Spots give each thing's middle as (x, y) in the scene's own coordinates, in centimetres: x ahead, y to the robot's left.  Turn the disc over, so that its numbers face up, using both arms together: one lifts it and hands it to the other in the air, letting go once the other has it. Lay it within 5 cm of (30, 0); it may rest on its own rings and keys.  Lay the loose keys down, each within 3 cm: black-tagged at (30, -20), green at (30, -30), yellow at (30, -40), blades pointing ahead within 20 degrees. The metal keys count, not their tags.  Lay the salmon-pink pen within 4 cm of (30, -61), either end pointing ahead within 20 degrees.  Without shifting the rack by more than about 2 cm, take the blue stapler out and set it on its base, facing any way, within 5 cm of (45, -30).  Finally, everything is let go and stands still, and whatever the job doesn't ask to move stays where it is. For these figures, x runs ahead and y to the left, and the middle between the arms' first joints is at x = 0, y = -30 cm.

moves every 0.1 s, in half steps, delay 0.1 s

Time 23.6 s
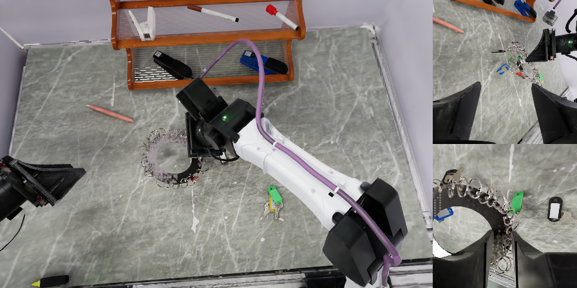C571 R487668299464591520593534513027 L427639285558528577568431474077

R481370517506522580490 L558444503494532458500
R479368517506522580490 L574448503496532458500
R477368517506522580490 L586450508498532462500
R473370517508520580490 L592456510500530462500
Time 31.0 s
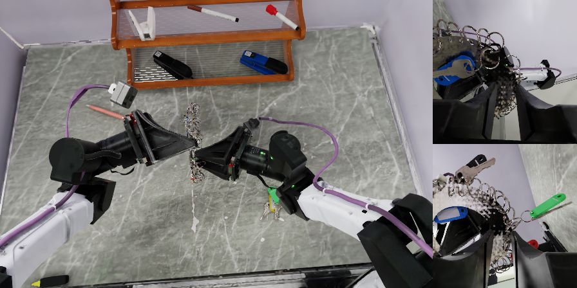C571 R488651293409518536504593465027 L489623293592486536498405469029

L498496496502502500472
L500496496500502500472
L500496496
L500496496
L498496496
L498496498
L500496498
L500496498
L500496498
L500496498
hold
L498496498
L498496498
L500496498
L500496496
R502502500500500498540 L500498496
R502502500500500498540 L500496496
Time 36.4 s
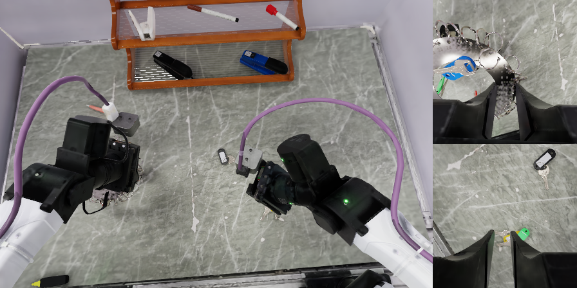C571 R523662272444580518537505593025 L448663284517590540596493474029

R527522479526428457500 L435588483492506508490
R527520479526428457500 L443586483492508504490
R525520481524428459500 L459582482492510502490
R527522479522426461500 L469580481490512500490
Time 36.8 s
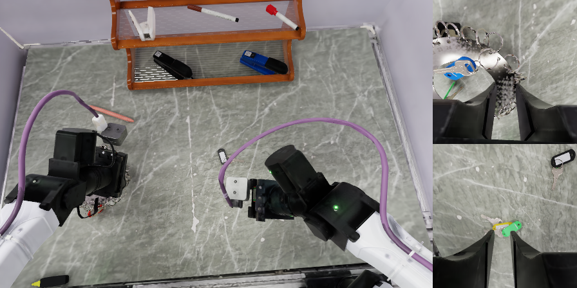C571 R526666269455588512502488599025 L438673283512590541597498476029

R529528479518424461500 L487572481488512497490
R531532475514422463500 L499566480488512495490
R533540472508422462500 L507554480488512495490
R536546466504420460500 L509548476486510495490
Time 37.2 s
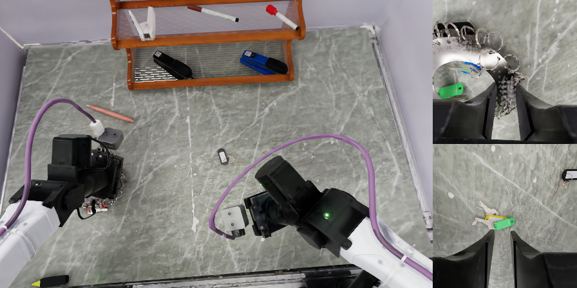C571 R529668267465593509465478591025 L434679284511590542597500475029

R538548464502420460500 L509540474484508495490
R538546462502418460500 L507538472484508495490
R540544464502418460500 L507536468482508495490
R540542464502420460500 L507536468482508495490
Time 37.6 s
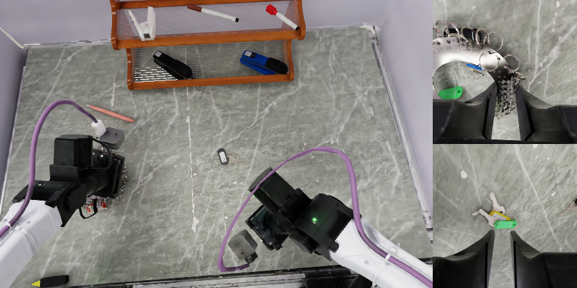C571 R532673264478597503431482570025 L434680285511589543597500475029

R538540468502426462500 L508536466482508495490
R538538468500434464500 L508536466482508495490
R533530476499448470500 L505532468482506495539
R531524477497462474500 L505522474486504495539
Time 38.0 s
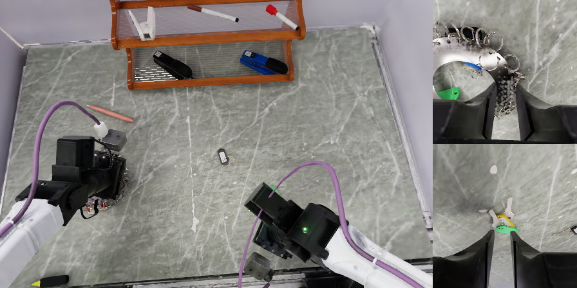C571 R535677261490600502410490542025 L434683284512590541596499473029

R527516481495476480500 L505516478490502496536
R523514483493486484500 L503510482492502498500
R523512483493492486500 L501504488
R523512481491496488500 L498500494
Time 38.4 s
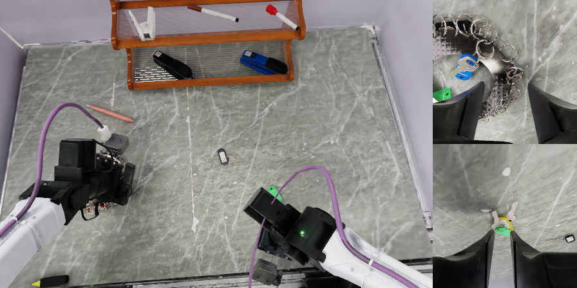C571 R535679260494600503405493530025 L435685281515592537596496471067

R523512481491498488500
R523512481491500488500
R521512483493500488500
R515508487494500492500 L500498504
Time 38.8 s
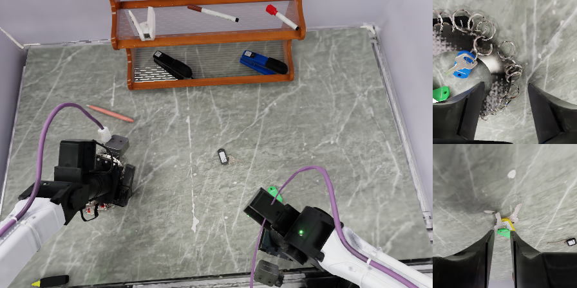C571 R537679259497600501404497529025 L435685280515592535596495471067

R508502492 L500498504
R502500496 L500496504
L500498504
L500496504
